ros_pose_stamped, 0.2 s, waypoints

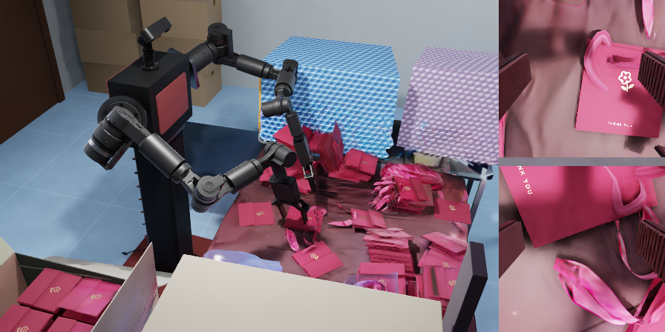R 538 -66 50, 22 20 -95, 96 -22 18, 85. L 572 85 115, 36 -2 -93, 25 -96 11, 84. Camera 866 -1473 1280, -28 77 -56, 94 34 0
right_pose: {position: {x: 0.5376, y: -0.0659, z: 0.0502}, orientation: {x: -0.767, y: -0.624, z: -0.151, w: 0.006}}
right_gripper: {position: 0.0846}
left_pose: {position: {x: 0.5722, y: 0.0848, z: 0.1150}, orientation: {x: 0.974, y: 0.132, z: 0.182, w: 0.034}}
left_gripper: {position: 0.0845}

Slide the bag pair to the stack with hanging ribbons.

right_pose: {position: {x: 0.5314, y: -0.0592, z: 0.0498}, orientation: {x: -0.796, y: -0.560, z: -0.228, w: 0.017}}
right_gripper: {position: 0.0856}
left_pose: {position: {x: 0.5796, y: 0.0952, z: 0.1363}, orientation: {x: 0.971, y: 0.149, z: 0.184, w: 0.021}}
left_gripper: {position: 0.0855}
